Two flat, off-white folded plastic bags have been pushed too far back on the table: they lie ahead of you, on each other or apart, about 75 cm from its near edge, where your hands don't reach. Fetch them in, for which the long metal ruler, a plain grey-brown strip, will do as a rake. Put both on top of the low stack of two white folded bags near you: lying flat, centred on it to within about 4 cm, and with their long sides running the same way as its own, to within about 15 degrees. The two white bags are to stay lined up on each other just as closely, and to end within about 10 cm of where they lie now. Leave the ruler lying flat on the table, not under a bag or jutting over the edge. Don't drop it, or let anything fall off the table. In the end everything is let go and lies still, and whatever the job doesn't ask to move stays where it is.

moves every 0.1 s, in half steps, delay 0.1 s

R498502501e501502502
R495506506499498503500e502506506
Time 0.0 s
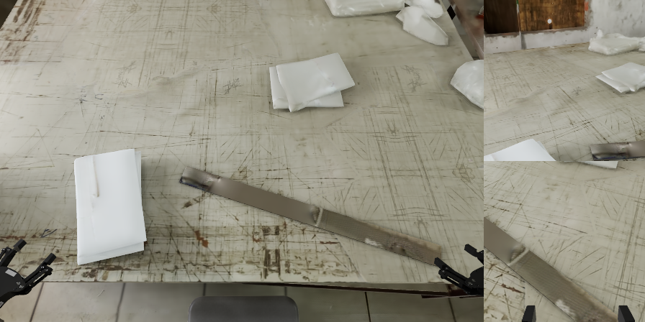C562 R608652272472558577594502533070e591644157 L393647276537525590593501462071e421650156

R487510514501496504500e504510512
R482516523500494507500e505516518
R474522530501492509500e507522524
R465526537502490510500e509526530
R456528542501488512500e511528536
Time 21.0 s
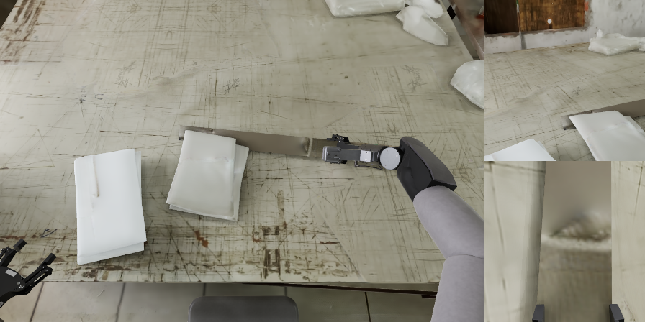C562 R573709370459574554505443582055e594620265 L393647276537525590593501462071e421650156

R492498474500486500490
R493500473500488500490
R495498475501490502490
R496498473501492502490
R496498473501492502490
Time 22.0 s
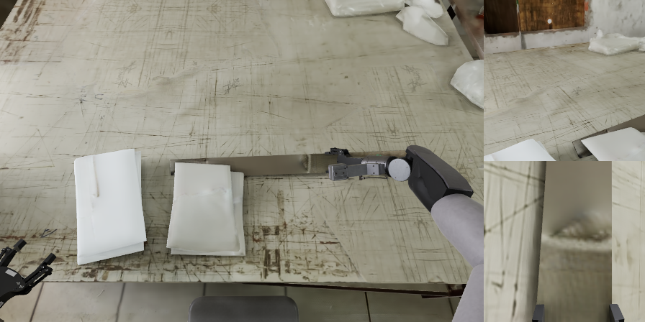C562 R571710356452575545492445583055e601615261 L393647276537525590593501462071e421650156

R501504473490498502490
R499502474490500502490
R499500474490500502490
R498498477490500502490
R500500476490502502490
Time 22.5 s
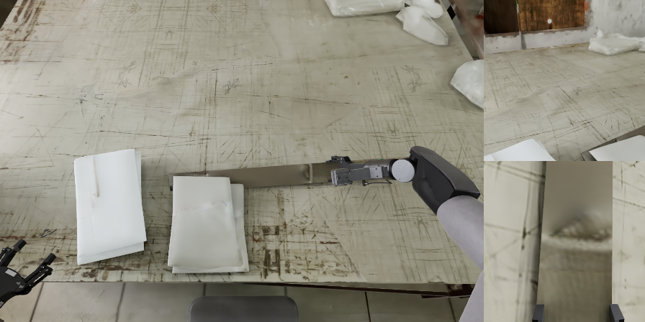C562 R572711348451580535489455589055e603614259 L393647276537525590593501462071e421650156

R500500476487502502490
R500500476487502502490
R500500478490504502490e512504489
R501500477490504502490e513504486
R500502476490504502490
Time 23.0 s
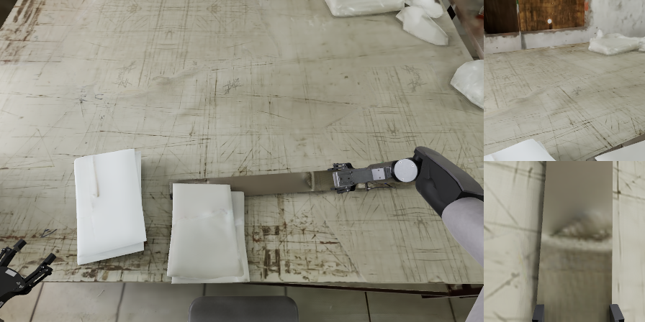C562 R573712341452584526491465593055e605613258 L393647276537525590593501462071e421650156

R499504474490504502490
R499502474488504504490
R501500477488504504490
R501500477490504502490
R500502476490504502490
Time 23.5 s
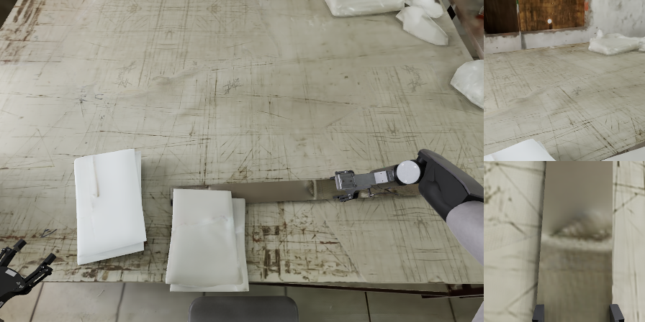C562 R574714334452586518493475597055e607612256 L393647276537525590593501462071e421650156

R500502476488504501490
R502502474487506502490
R502500474488506504490
R501502477490506502490
R498500487494504502490
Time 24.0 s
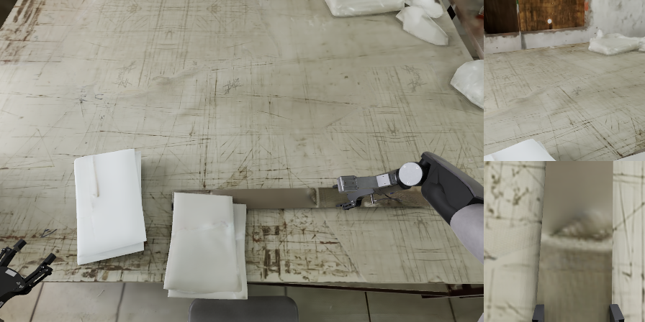C562 R576715327453588511496486599055e608612254 L393647276537525590593501462071e421650156

R498498490495504503490
R500500486492504503490
R500500483491504504490
R499500484492504503490
R500502490494504502490
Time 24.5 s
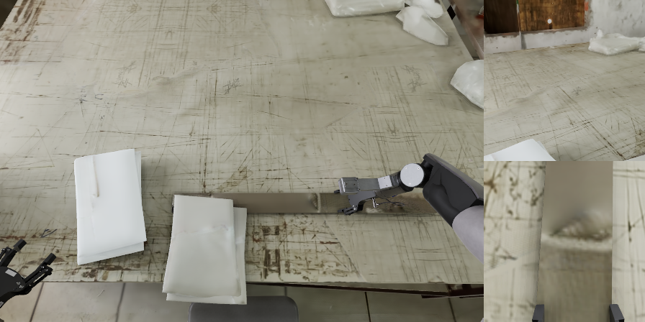C562 R577716323453588506498492600055e609612254 L393647276537525590593501462071e421650156

R499500491495504503490
R499500491495504503490
R498502490495506503490
R498502490495504503490
R498502490495504503490
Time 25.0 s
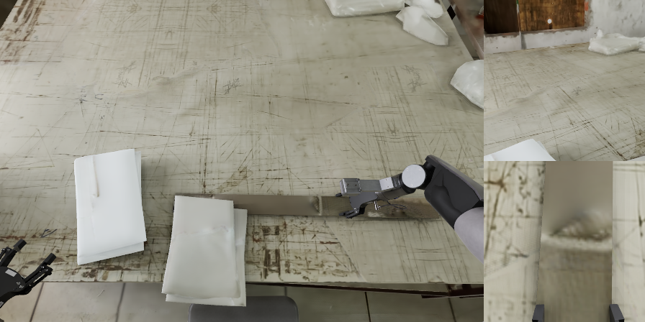C562 R577716321453588503500496600055e609612253 L393647276537525590593501462071e421650156

R497502492
R498502494497504502490
R497500492
R497500492497504502490
R498500497
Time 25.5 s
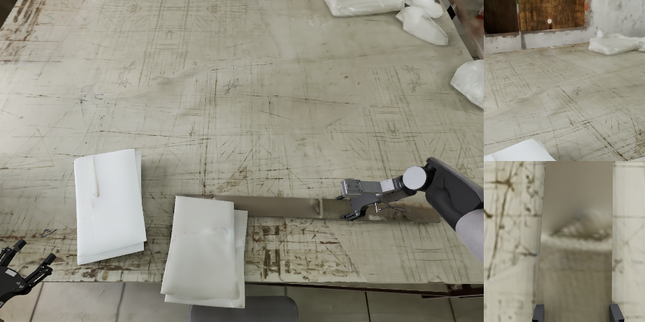C562 R578717318453588502501499600055e610612252 L393647276537525590593501462071e421650156

R497500499
R496500498
R497502495
R497504495
R497504495498502504490
R497504495
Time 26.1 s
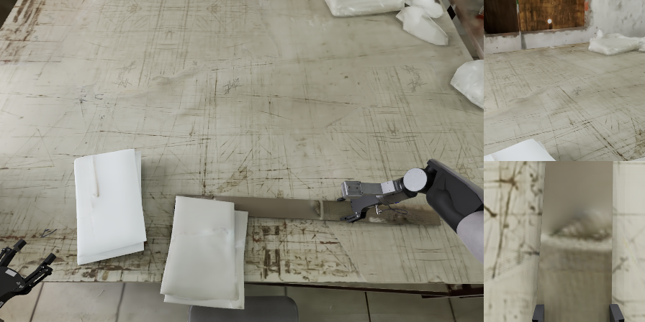C562 R578717318453588502502499600055e610612252 L393647276537525590593501462071e421650156

R497504495
R495502496
R496502498
R496500498
R496500498e504508492
R496500498
R496502501
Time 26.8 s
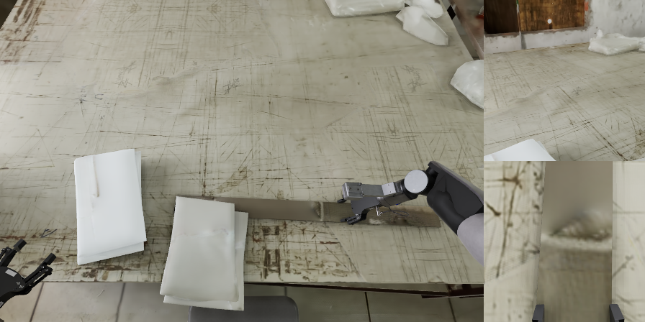C562 R578718317452588501502500600055e610612251 L393647276537525590593501462071e421650156

R497500499
hold
L502506499499500496500e502500499
L509526496496502488500e507498495
L522554490492502474500e513496491
L535580483490502461500e521494485
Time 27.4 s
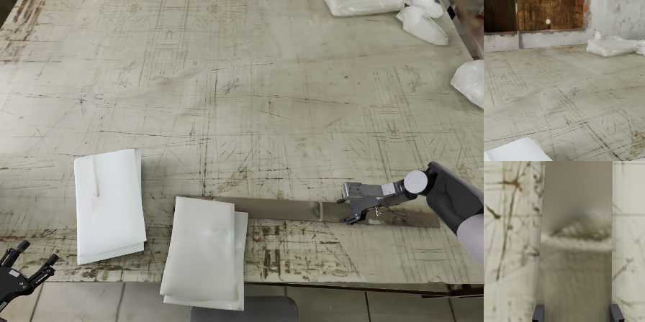C562 R578718317451587501503500600055e611613251 L396652276540524589592492461071e422650155

L546600475487502450500e527492483
L562618467483502441500e532490480
L575626458480500436500e536486478
L590630447479498432500e540484477
L602628437478494430500e545482476
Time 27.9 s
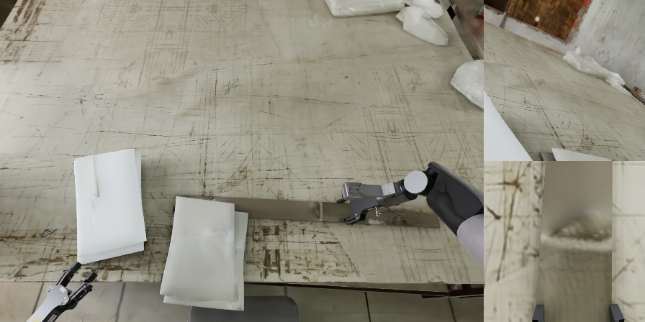C562 R578718317451587501503500600055e611613251 L412680267549511586574443465071e430647151

L615622430477492428500e547480477
L625610423475490429500e546478478
L629598423473488433500e544476479
L631582422475488439500e541476482
L624566426477490445500e537480487
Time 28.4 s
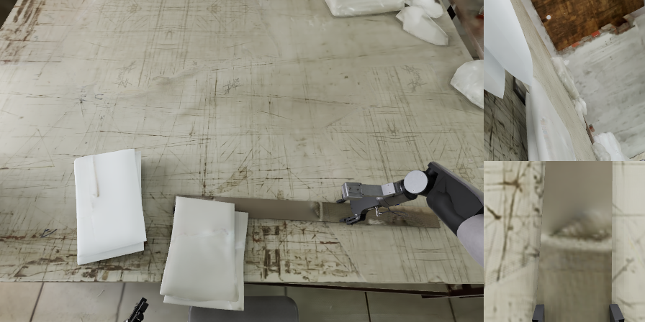C562 R578718317451587501503500600055e611613251 L442705250544501590530406486071e440643146

L613550431480490453500e534482489
L595534444484492463500e528484491
L572522457488494472500e520488494
L543512475493496483500e512492496
L518506487495498493500e506496498
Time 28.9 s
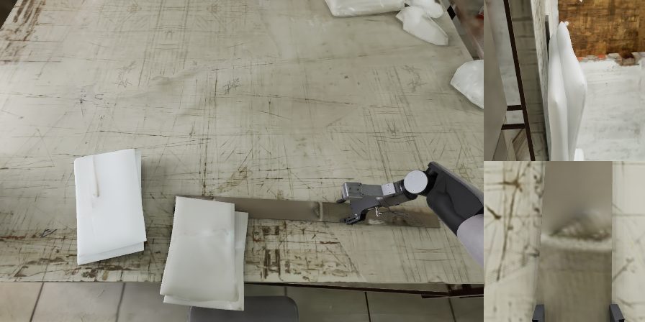C562 R578718317451587501503500600055e611613251 L463714237539500592501400499071e447639144

L505500497
hold
hold
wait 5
L501500512
L504500524
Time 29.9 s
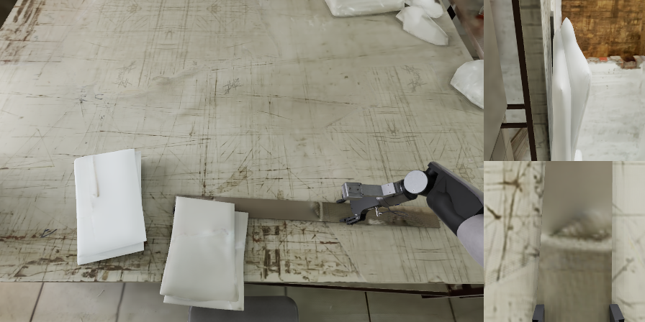C562 R578718317451587501503500600055e611613251 L463714237538501592501400501071e446639144

L506498533e467512506
L506498533e457512505
L512498528
L509498530
L504496531e468514510
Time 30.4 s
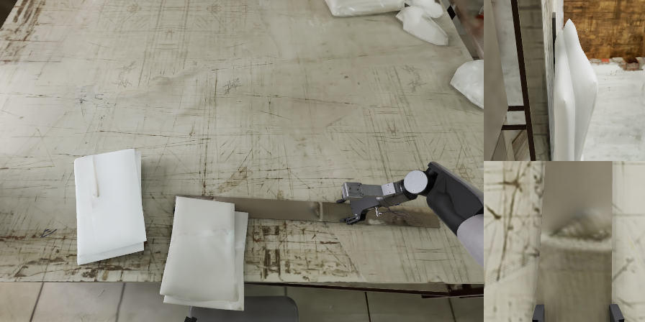C562 R578718317451587501503500600055e611613251 L465714245538501593501400501071e442641145

L503496525e458512510
L509498520
L508500522
L503498522
L502498520e475510510
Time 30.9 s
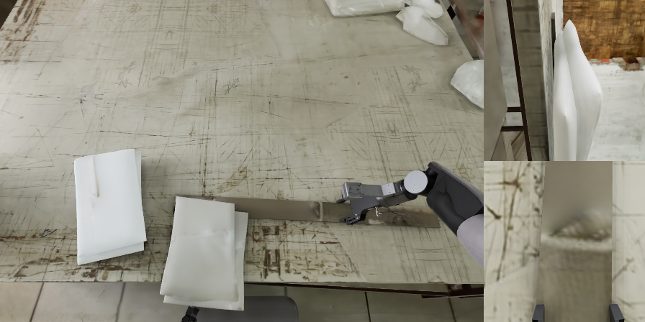C562 R578718317451587501503500600055e611613251 L466714249538501593500400501071e437643146

L503498518e471510510
L507498514
L505498514
L503498515
L502498513
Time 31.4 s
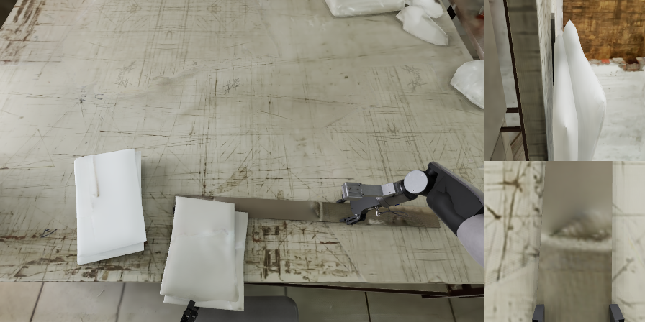C562 R578718317451587501503500600055e611613251 L466714253538501593500400501071e434645148

L502498513e483508507
L502498513e481508508
L504498512
L501498512
L501498512
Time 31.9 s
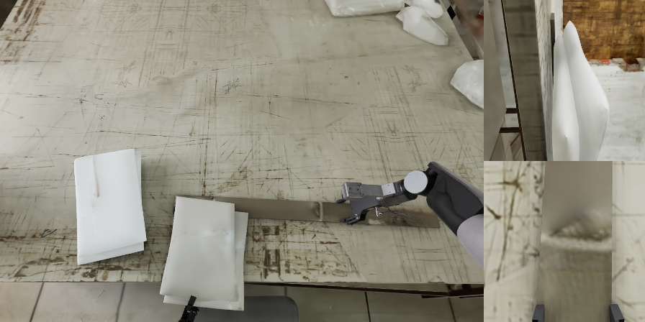C562 R578718317451587501503500600055e611613251 L467714256538501593500400501071e432646149

L502498513
L502498513
L502498513
L502498510
L502498506e487504506
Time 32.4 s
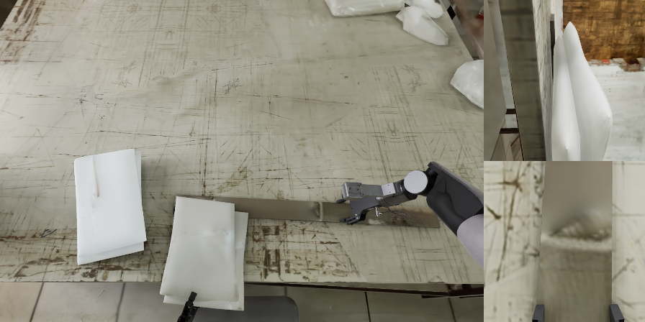C562 R578718317451587501503500600055e611613251 L467714258538501592501400501071e432647150

L501498504e489504505
hold
hold
R500500500500502500516 L499498503502500499460
R500500500500502500516 L501500502500500500460
